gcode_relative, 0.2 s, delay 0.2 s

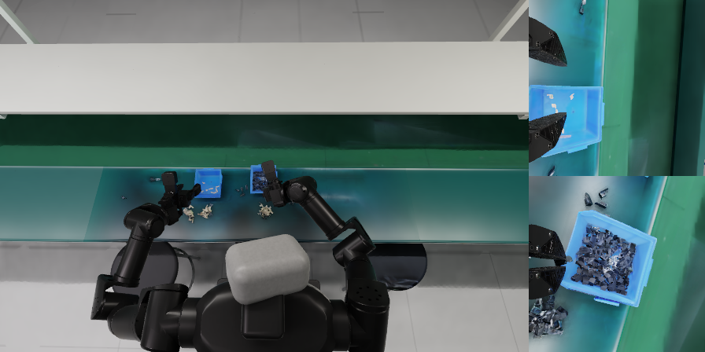R 510 -6 77, 40 13 -91, 31 -95 0, 7. L 513 339 136, 71 -5 -70, 1 -100 7, 60. Camera 33 -15 1297, 41 2 -91, 1 -100 -2

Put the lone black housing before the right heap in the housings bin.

T1 G91 G1 X22.2 Y13.3 Z-9.3 A0.3 B-0.4 C-0.5 S0.0
T2 G91 G1 X0.0 Y0.0 Z0.0 A0.0 B0.0 C0.0 S60.2
